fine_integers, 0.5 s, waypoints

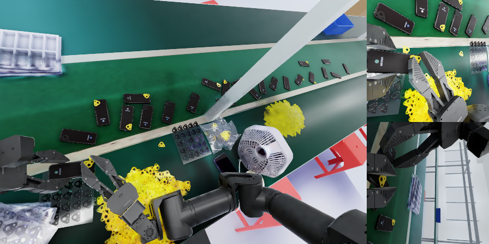R 431 188 105, 91 40 -10, 40 -92 -2, 23. L 434 253 99, -5 -57 -82, -99 10 -1, 47. Camera 297 162 691, 26 -46 -85, -38 -86 34
43109,18752,10459,-20961,-4096,-18920,2329,43364,25347,9860,17700,-19646,5627,4742

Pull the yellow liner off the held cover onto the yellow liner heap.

42907,18725,11995,-20882,-4035,-18942,1605,43395,25350,9863,17709,-19654,5634,269
